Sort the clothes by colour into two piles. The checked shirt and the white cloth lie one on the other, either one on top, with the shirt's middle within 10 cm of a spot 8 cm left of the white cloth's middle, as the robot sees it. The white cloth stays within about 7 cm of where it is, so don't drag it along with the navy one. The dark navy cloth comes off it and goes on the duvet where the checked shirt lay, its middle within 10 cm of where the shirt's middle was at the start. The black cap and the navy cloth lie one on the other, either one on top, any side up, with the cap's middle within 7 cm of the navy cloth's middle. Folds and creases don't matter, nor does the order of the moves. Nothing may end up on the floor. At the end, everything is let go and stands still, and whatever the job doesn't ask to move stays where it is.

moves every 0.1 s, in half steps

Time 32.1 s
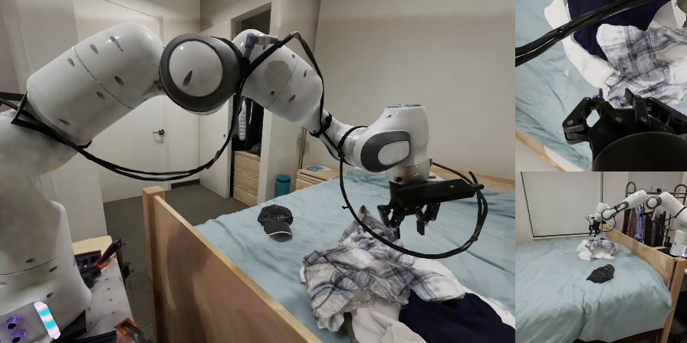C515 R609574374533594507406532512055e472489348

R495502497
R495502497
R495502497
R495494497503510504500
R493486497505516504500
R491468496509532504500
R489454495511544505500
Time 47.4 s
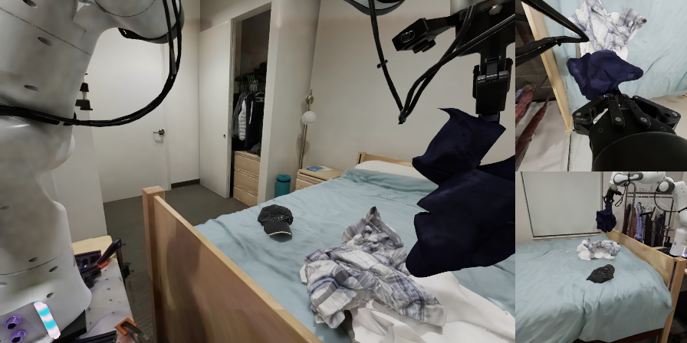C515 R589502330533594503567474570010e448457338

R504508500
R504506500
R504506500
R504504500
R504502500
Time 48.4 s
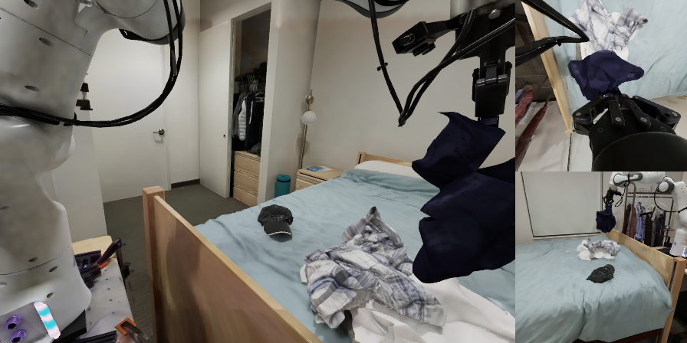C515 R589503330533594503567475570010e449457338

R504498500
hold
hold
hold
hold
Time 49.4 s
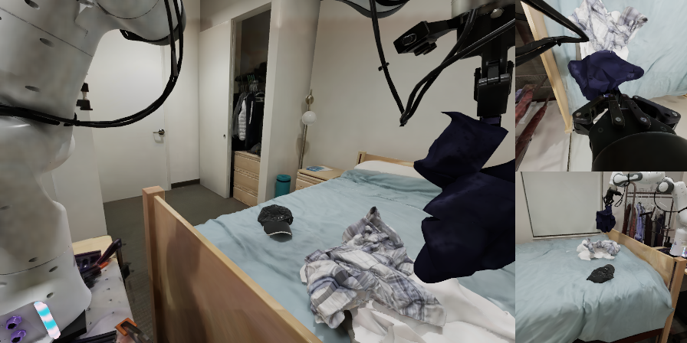C515 R590503329533594503567475570010e449457338

hold
hold
hold
hold
hold
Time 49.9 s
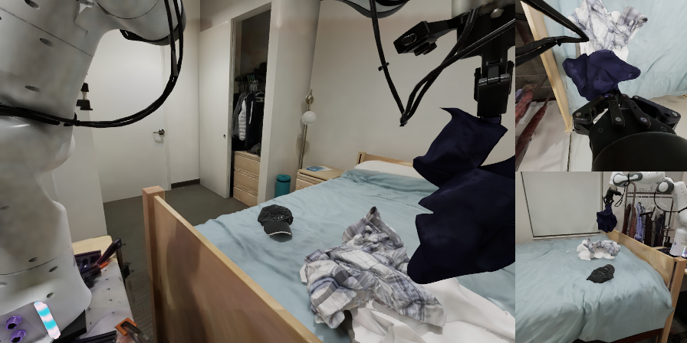C515 R590503329533594503567475570010e449457338

hold
hold
hold
hold
hold
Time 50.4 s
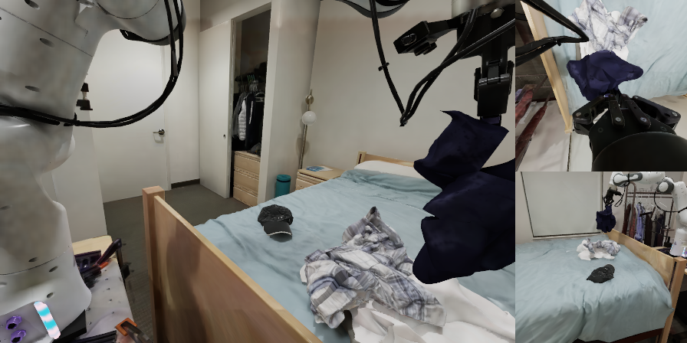C515 R590503329533594503567475570010e449457338

hold
hold
hold
hold
hold
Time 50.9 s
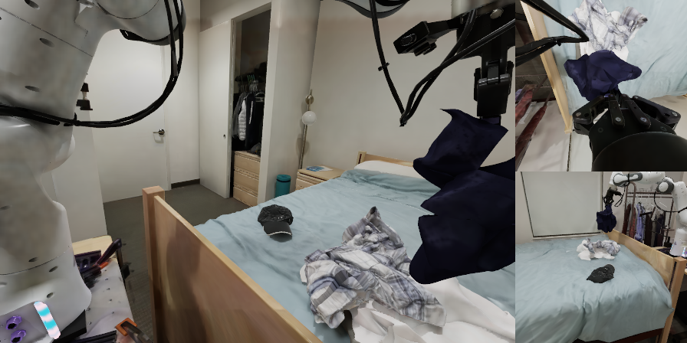C515 R590503330533594503567475570010e449457338

hold
hold
hold
hold
hold
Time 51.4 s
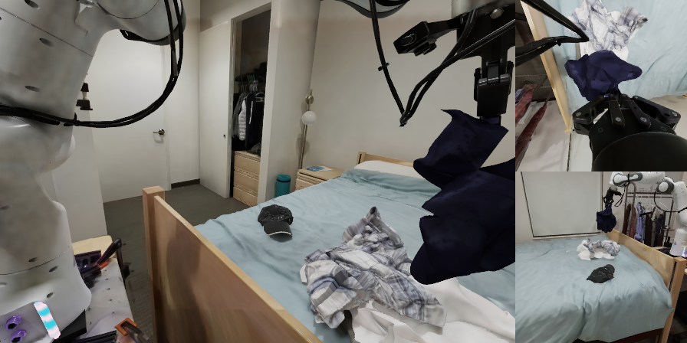C515 R590503330533594503567475570010e449457338

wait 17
R486498515
R474496530
R449492560499500502491
R421488584500502504491
R394482609499504506491
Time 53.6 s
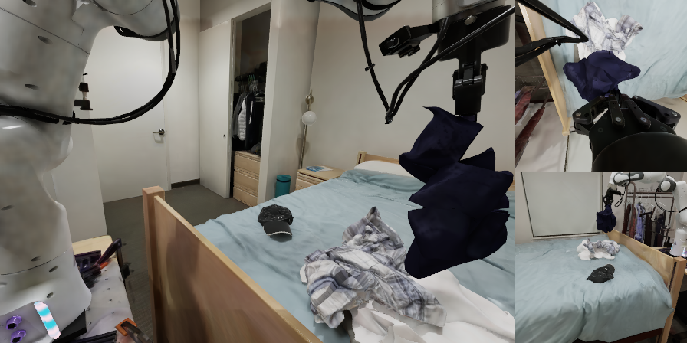C515 R586502339532595504565474571010e445455339

R375480621498506508491
R363480627498506508491
R358484624497506510491
R354486618497506510491
R354490614497506510491
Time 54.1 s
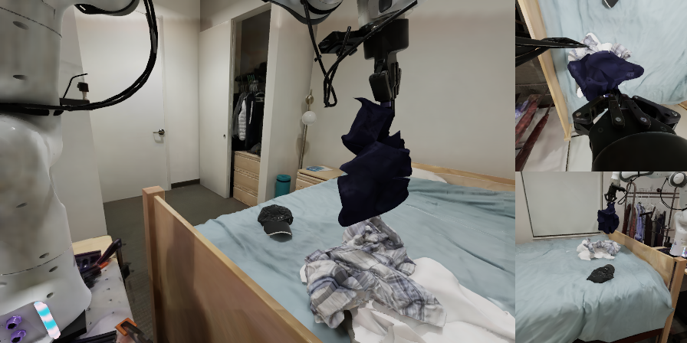C515 R567497366529596504567476571010e430447341

R353502611497506512491
R355516607497506512491
R363544596495506511491
R373566583495508511491
R387596563493508510491
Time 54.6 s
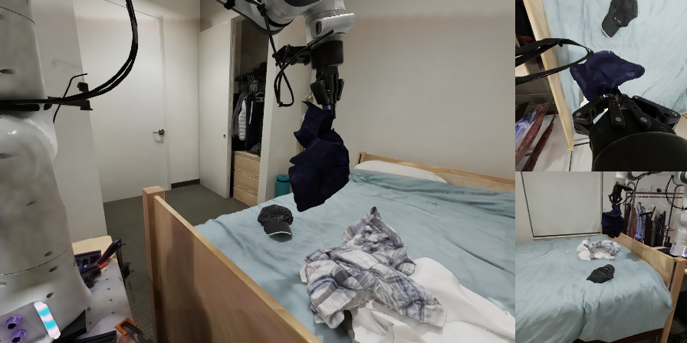C515 R545502390522597505568481571010e419443340

R402614550494508508491
R419630534495506506491
R426638524496506505491
R430640520496506503491
R431640518496506503491
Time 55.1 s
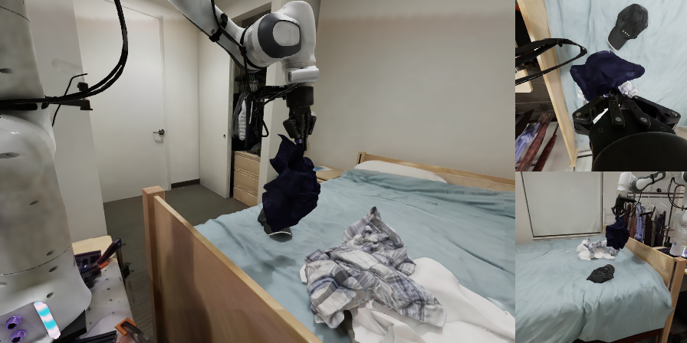C515 R532527400517599504570486570010e417443341

R430638520496506503491
R430638520496506503491
R430636520494504504491
R430636520492504503491
R430630517490504502491
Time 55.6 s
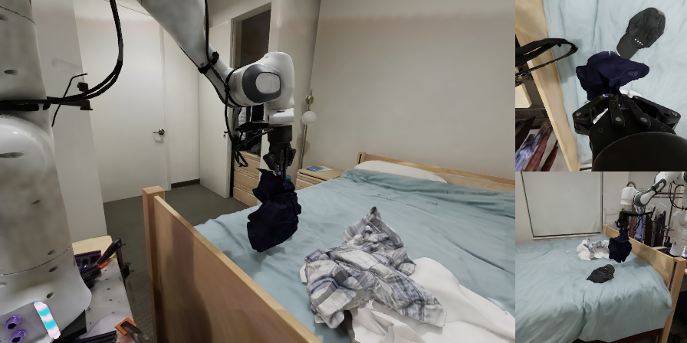C515 R520552406513599502571489569010e418443344

R429628514489504499491
R426624511487504498491
R421620511487504498491
R419610512487504498491
R420602514490504497491
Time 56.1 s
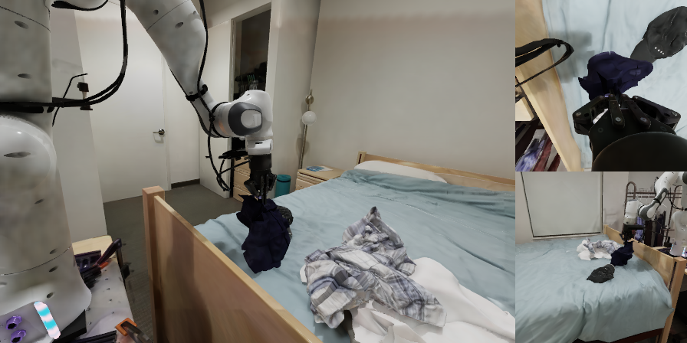C515 R507575410512599497572493569010e422446350

R420590514492502498491
R421584515
R419580516
R420578519
R420576519
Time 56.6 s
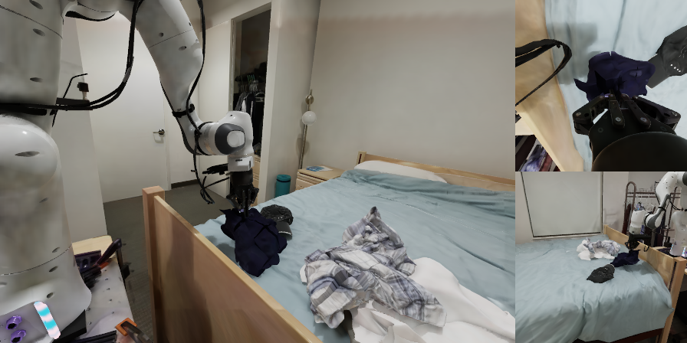C515 R493590416512599495572495569010e424448356

R422576518
R430570515
R436564513
R448554511
R456544508
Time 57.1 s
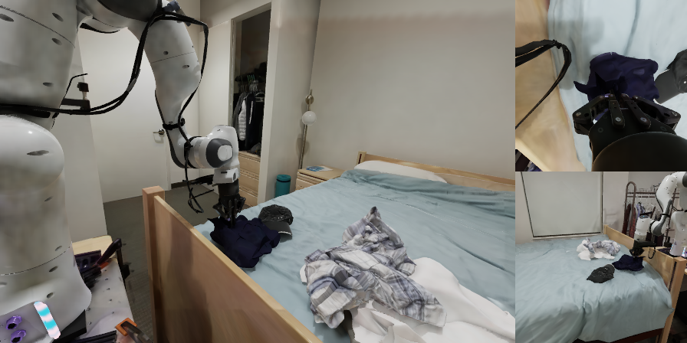C515 R482601420512599495572495569010e425451363

R468530502
R475522497
R478520496
R478518494
R478518494
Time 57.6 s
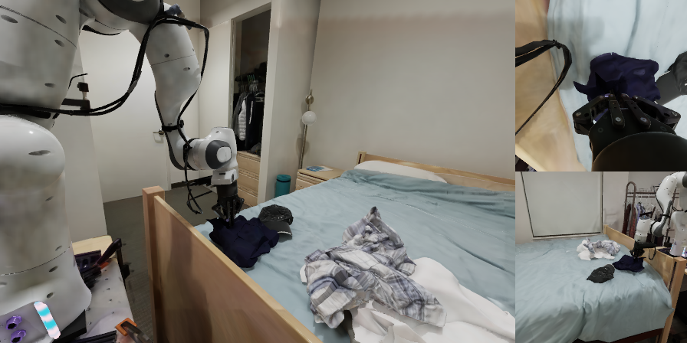C515 R481602421513599495573494569010e425452364

R478518494
R481516493
R485514495
R491510496
R494508495
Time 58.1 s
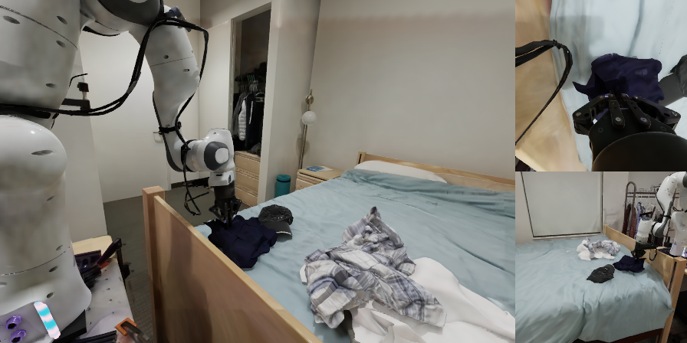C515 R479603421513599494573494569010e425452365

R495508496
R495508496
R495506496
R497506496
R497504496
R497504496
R499504497
R499504497
R499504497
R500504496
R500504496
R500504496
R500504496
R500504496500500500540
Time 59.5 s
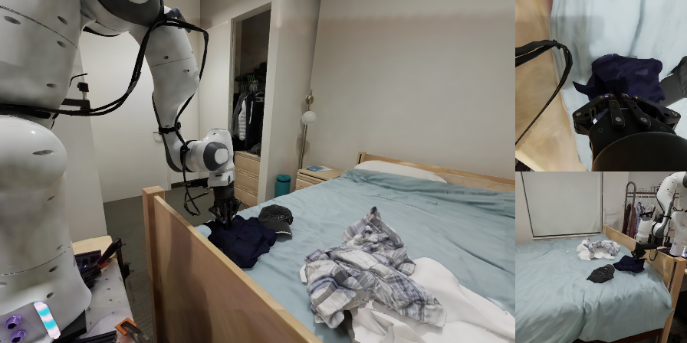C515 R479604421513599494572494569010e425452365

R500504496500500500540
R500504496500500500540
R504502495500502500535
R506500496500502500527
R507498499500502500518
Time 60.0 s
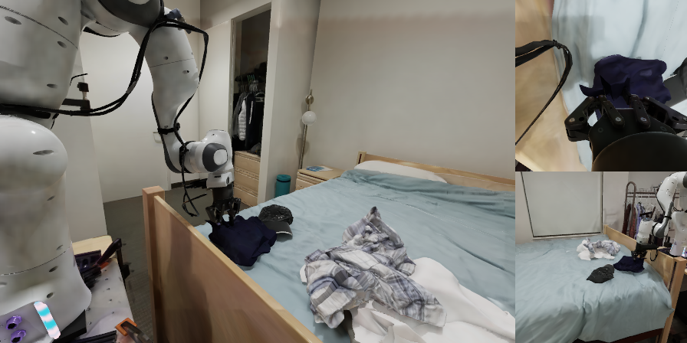C515 R478605420513599494572495569050e425452365

R507498499500500500510
R509496500
R509496500
R508496502
R508496502
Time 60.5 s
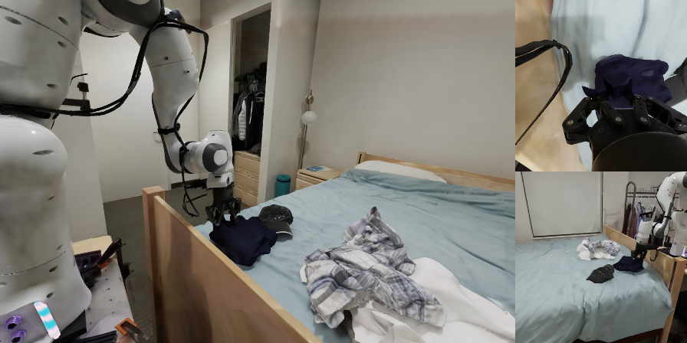C515 R478605420513599494573495569055e425452365

R506496501
R505496503
R504496502
hold
R502478501502502501500
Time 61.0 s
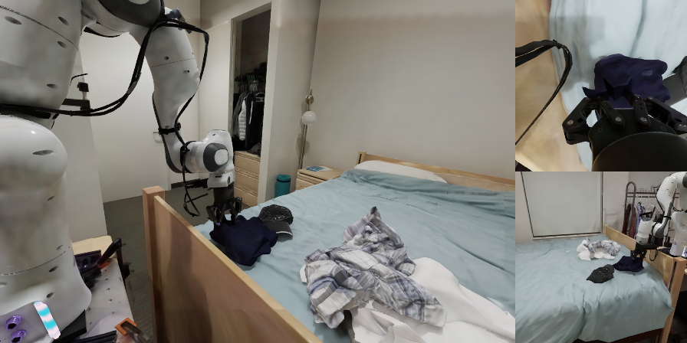C515 R479604420513599494573494568055e425452365

R500460500501506503500
R502422501504514506500
R499386502505520509500
R506348512506524512533
R508324520506528514533
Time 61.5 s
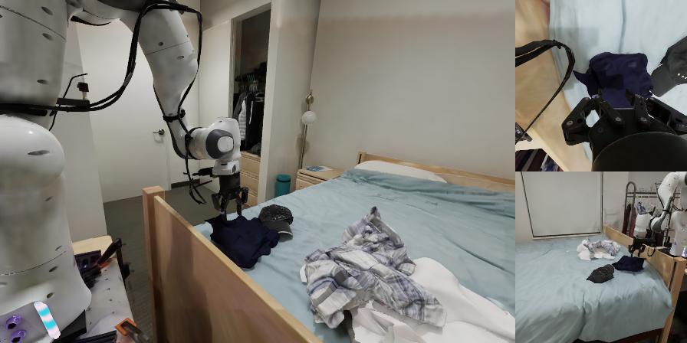C515 R483591422510599495580495560062e422448359

R516326530508528515530
R522340537508528515522
R523374540506522514513
R522402542505520513505
R514434536503514512500
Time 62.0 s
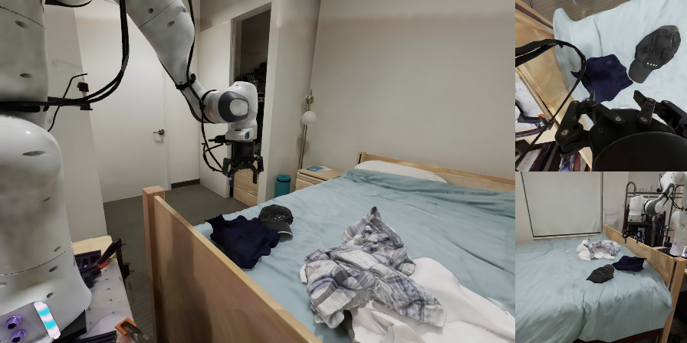C515 R491565429504600499588497547089e417445351

R508452530502512510500
R498474521500508509500
R490488515500506509500
R484494510500506509500
R481496507499504506500
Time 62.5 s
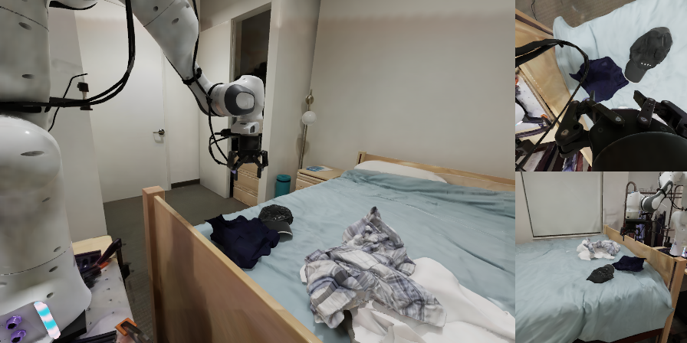C515 R494562431502600500590498544089e418445352

R481494507499504506500
R479492506499504506500
R484492506
R489494504
R493496501
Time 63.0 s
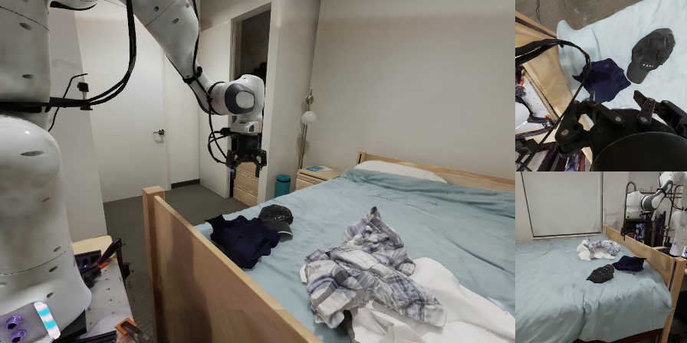C515 R492561432499600500590501543089e418445352

R496498500
hold
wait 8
R509506509501502498500
R516514521501504498500
R535528546501510498500
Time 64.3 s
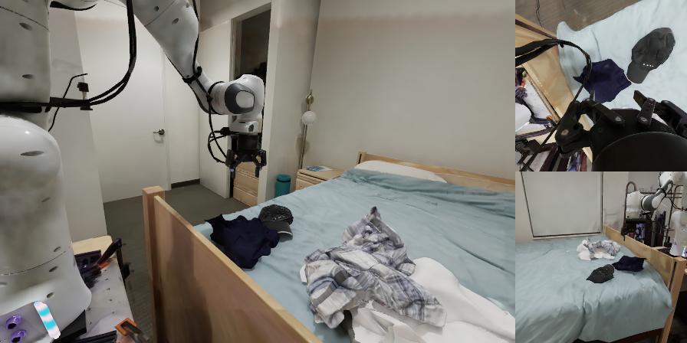C515 R492561433499600500591501541089e419446354

R554544568500514500500
R574566596500518500500
R589582614500520500500
R599592626500522500500
R605596633500524500500
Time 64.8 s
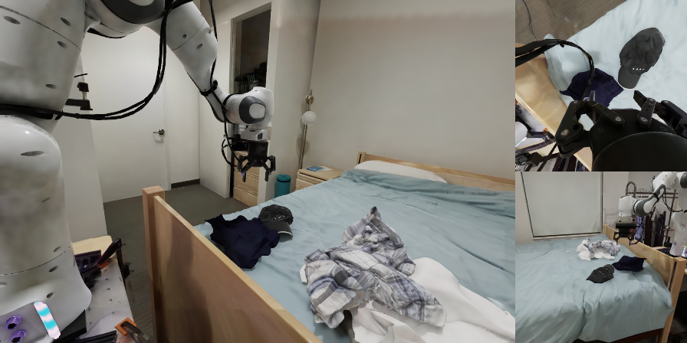C515 R503569447499600501596501529089e429455366

R604596635498524499500
R602594634498524499500
R595588626498522499500
R587580618498520499500
R577570602496516498500
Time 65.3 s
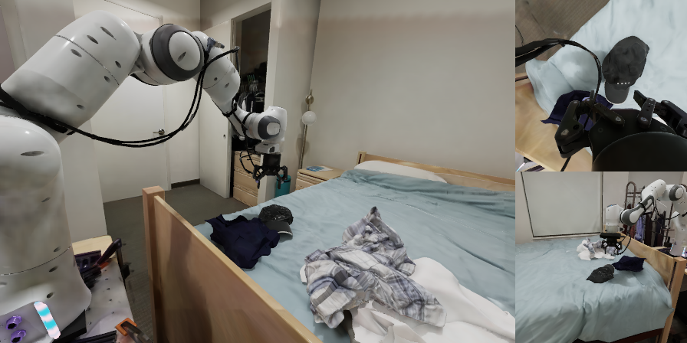C515 R518582467498600501599501514089e442475382

R568562589496514498500
R556550572497510496500
R547542558497508496500
R534532541
R525524527
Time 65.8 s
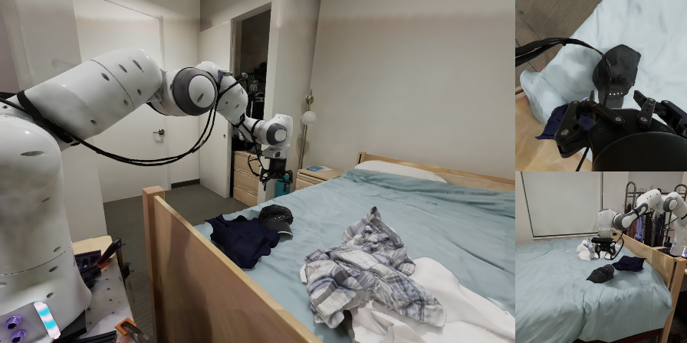C515 R525588476498600500600502508089e448492389

R515520519
R512516512
R509514509
R507516508
R505516507
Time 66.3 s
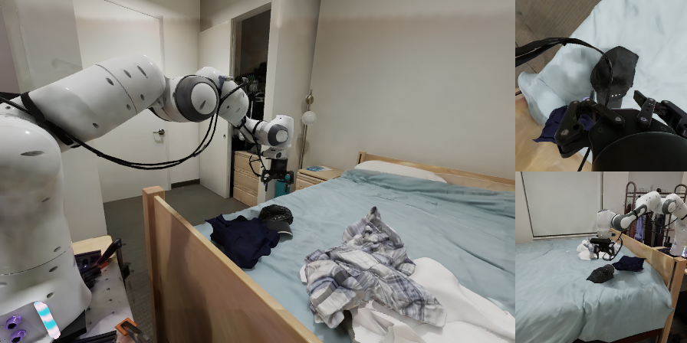C515 R527589477498600500600502507089e449496390

R502512505
R500506504
hold
hold
R499496497
